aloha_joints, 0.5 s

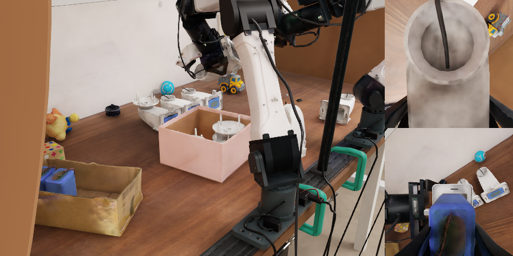R joints 40 53 44 -16 30 51, 294 -117 285, 92 11 -37, -13 -81 -57, 37. L joints -30 118 106 -47 34 -83, 390 -81 201, 8 -70 -71, 67 -49 55, 63. Camera -289 807 480, 61 -69 -40, -75 -66 -1
[-0.526, 2.059, 1.842, -0.826, 0.595, -1.450, 0.68, 0.693, 0.933, 0.773, -0.288, 0.525, 0.882, 0.40]

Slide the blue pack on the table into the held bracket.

[-0.526, 2.059, 1.842, -0.826, 0.595, -1.450, 0.23, 0.689, 0.958, 0.757, -0.263, 0.523, 0.881, 0.00]
